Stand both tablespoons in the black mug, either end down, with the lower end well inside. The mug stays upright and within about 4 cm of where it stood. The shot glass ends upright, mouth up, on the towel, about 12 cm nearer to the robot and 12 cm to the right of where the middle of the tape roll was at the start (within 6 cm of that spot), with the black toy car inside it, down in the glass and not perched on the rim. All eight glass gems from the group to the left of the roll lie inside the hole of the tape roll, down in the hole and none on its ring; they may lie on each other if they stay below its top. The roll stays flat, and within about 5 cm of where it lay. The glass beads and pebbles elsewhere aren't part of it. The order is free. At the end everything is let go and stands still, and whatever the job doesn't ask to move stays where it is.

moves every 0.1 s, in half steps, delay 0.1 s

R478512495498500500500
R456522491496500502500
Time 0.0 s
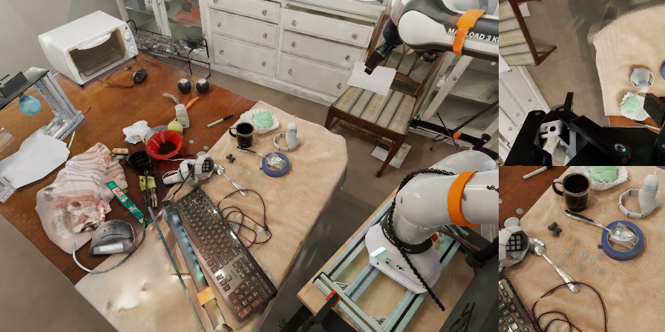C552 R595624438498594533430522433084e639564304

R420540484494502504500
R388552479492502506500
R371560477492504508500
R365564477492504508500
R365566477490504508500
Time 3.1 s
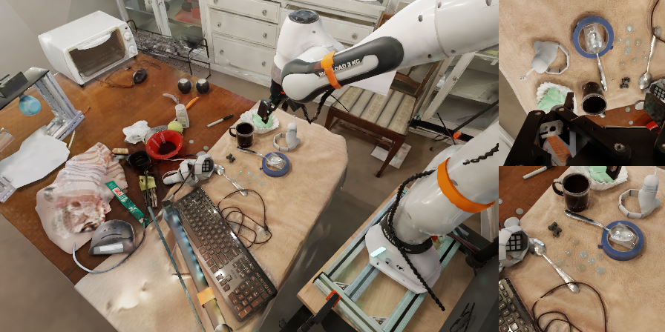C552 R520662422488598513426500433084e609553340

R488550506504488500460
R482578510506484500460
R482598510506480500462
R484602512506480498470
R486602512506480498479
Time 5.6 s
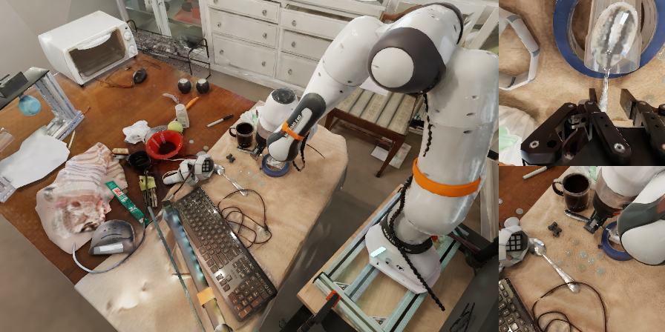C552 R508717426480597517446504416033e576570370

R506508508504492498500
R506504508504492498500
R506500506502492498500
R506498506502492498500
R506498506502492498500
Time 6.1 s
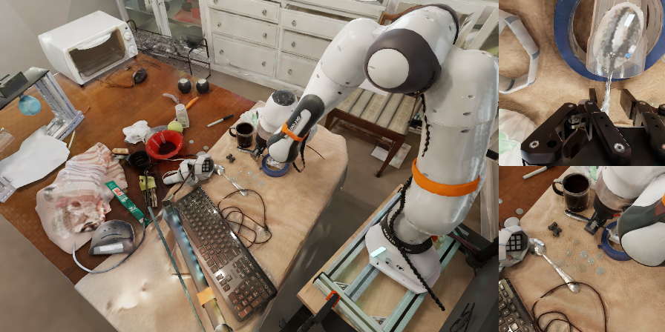C552 R508718427480597517446504416033e575571371

R506498506502492498500
R508498504502494498500
R506498504
hold
hold
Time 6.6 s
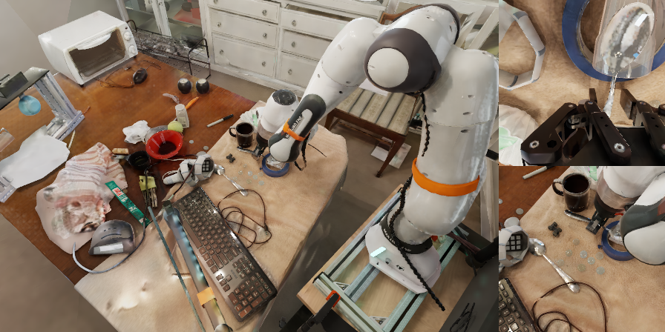C552 R509718428481597518449505414033e576571371

hold
hold
R500498498500500500467
R500498498500500500467
R500498498500500500469
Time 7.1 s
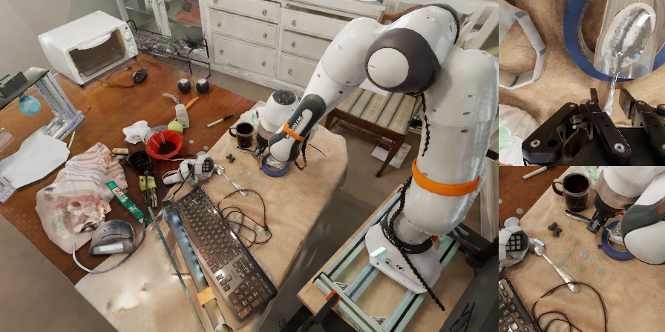C552 R509718428481597518450506414021e576571371

R500498498500500500478
R500498498500500500487
R500498498500500500491
R500498498500500500491
R500498498500500500491
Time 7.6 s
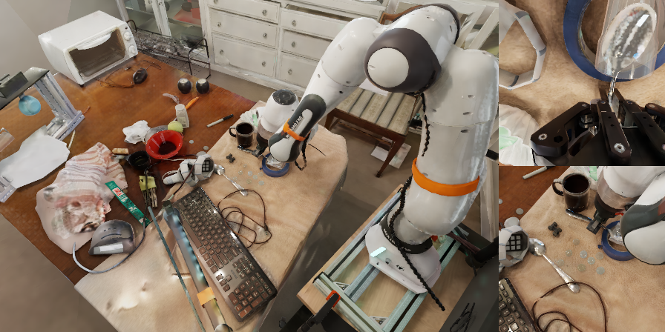C552 R509718428481597518450506414009e576571371

R498494496506496506491
R496490494510492512491
R494484490520484520491
R498480486525478527491
R486476492523478525491
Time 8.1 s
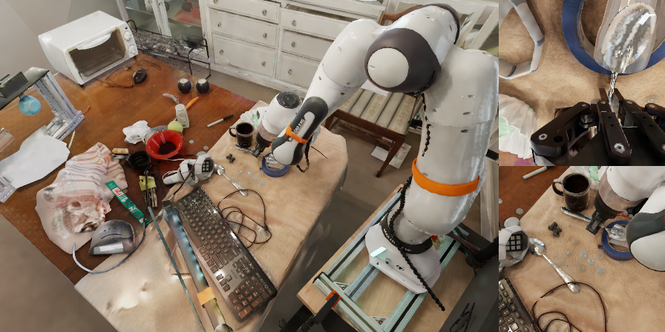C552 R506716427471593523455508411009e576571371

R472476499520482520491
R448476517514488512491
R427478530508494508491
R435486528504496504491
R441462529500490494491
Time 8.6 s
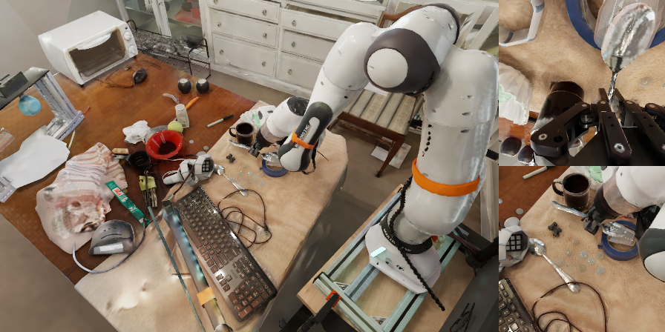C552 R500711428461588528461512409009e576570371

R451438525496484484491
R469400521495476472491
R487364522495470466491
R505358522499466462491
R514370518501464462491
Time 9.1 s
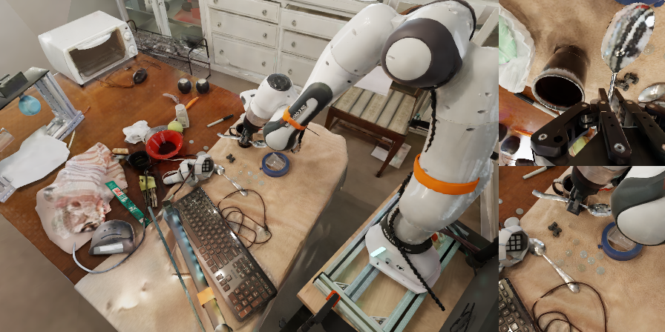C552 R492698432469593522475514404009e582567370

R514402514501462464491
R510428512501460464491
R506452516503460466491
R503464522505460466491
R503474528507458466491
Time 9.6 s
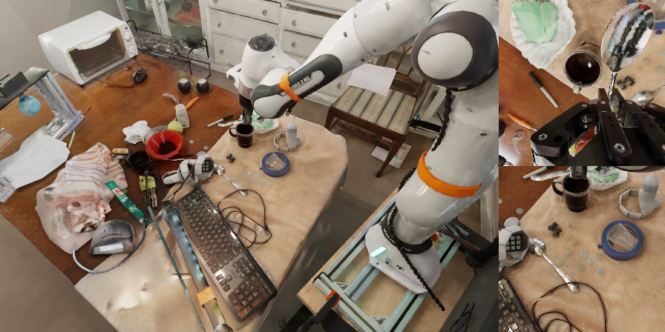C552 R496679436488597521506521402009e588561363

R499480530509458466491
R493486532509458466491
R489492534509458466491
R489494534509458466491
R489496536509458466491
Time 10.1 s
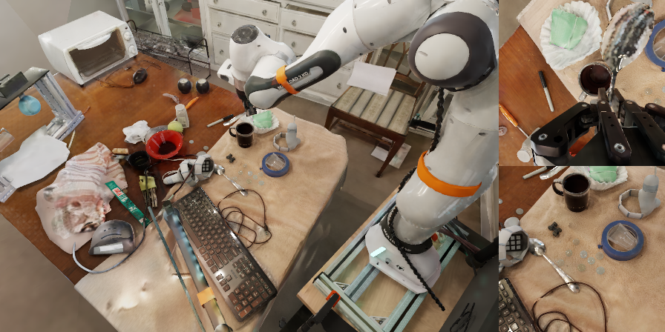C552 R499674442504596527536524410009e587562364

R489494538509458466491
R489494538509458466491
R489494538509458468491
R491494538509458468491
R493494538509458466491
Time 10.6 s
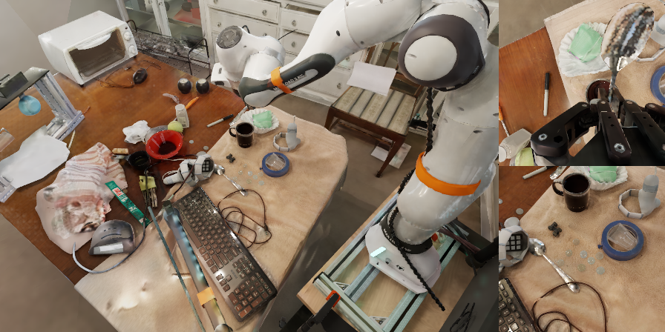C552 R500671448514592538563521425009e584564366

R493494538509458466491
R491494536509460466491
R489494532509462470491
R489498526507470476491
R489500522505474478491
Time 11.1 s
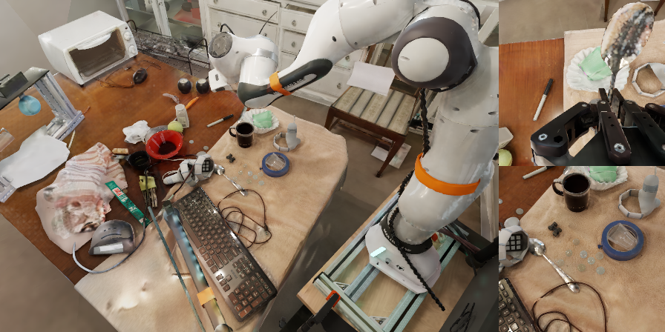C552 R501669454521585549583511445009e582565367

R492500520504478480491
R492500520504478480491
R490504516502482484491
R490504514502484486491
R488504514502484486491
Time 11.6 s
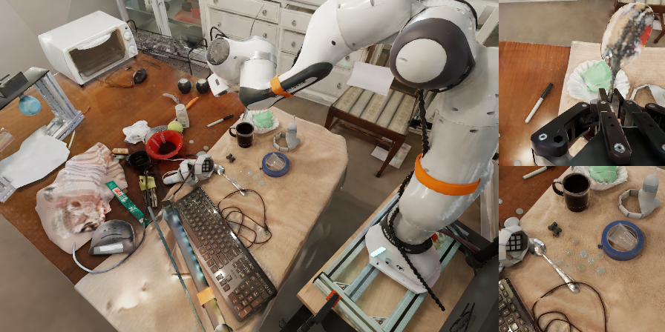C552 R501667457523580555590504456009e581566367

R488506512500488490491
R488508506498494494491
R488510504
R488510504
R486510502
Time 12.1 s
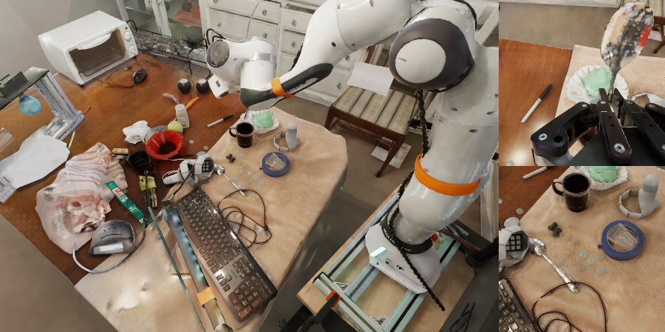C552 R502666459523579557592501461009e581566367

R486510502
R488510500
R490508500
R496506500
hold
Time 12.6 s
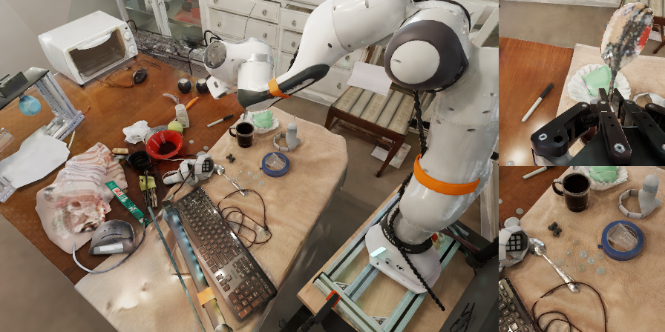C552 R500668459524579556592500461009e580567368

hold
R502498498
R502498496
R502498496
R502500496
R502498496
R502498496
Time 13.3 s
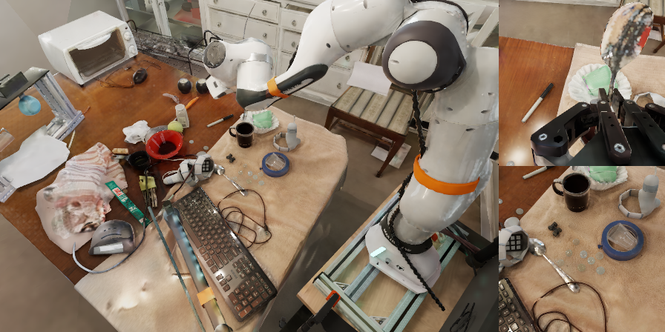C552 R500668459524579556592500461009e579567368

R502498498
R502498498
R502498498
R502498498
R502498498
R502498498
R502498498
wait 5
R502526496
R500550494
R498578492
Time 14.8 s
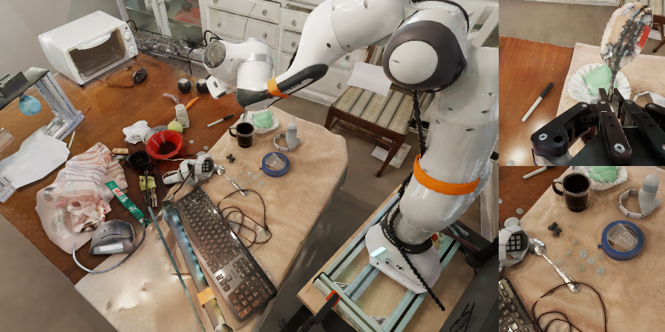C552 R500669458525580555592499461009e579568369

R492598496
R486586502
R484586508506498504491
R482580510508498506491
R482576510508500506491
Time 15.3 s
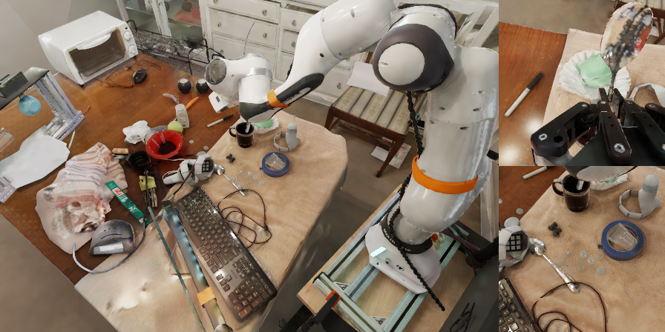C552 R502682456526580554592496461009e576570371

R482560510506500506491
R482552510506500506491
R482546512506498506491
R482542514506498506491
R482540512506500506491
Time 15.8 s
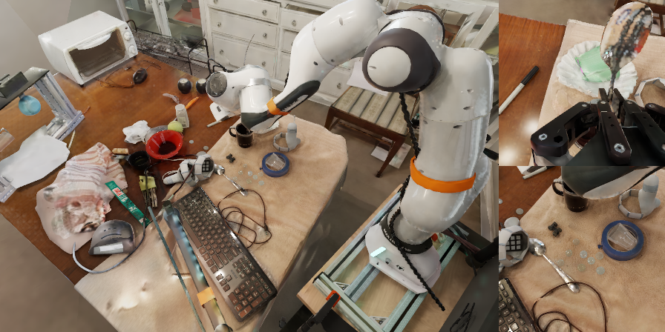C552 R502690455526580554592496461009e574573373

R482534512506500506491
R480532514506500508491
R480532514506498508491
R480530516506498506491
R482532514506498506491
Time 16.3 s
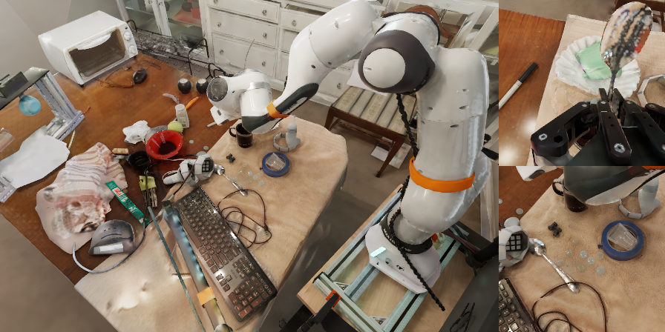C552 R502694455526580554592496461009e572575374

R482532514506500506491
R480528514506500506491
R480522514506500506491
R480520514506498506491
R480518514506498506491
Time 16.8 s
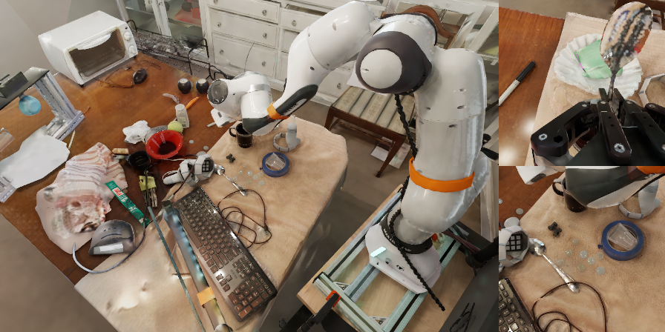C552 R502695455527580554592496461009e572575375

R480518514506498506491
R480518514506500506491
R482518512506500506491
R486512510
R490506508
R496498504
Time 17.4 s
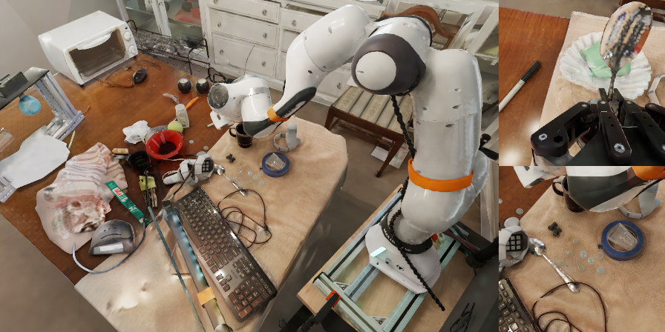C552 R499698456524579556592500461009e571577376

R498494502
R500494500
R502496498
R504498498
R504498498
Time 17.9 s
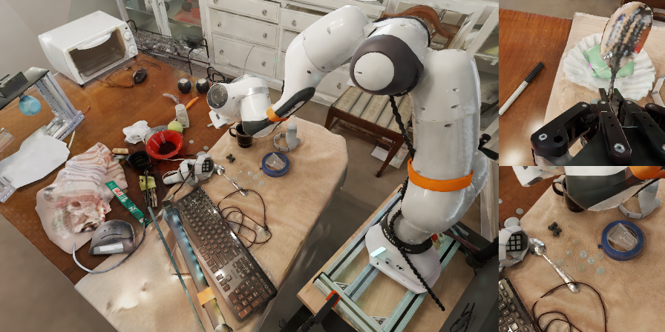C552 R499698457524579557592501461009e570577376

R504498498
R504498498
R504498498
R504498498
R504498498
R504498498
R504498498
R504498498
R504498498
R504498496
R504498496498500500540
R504498496498500500540
R504498498498500500540
R502498498498500500540
R502500498498500500540
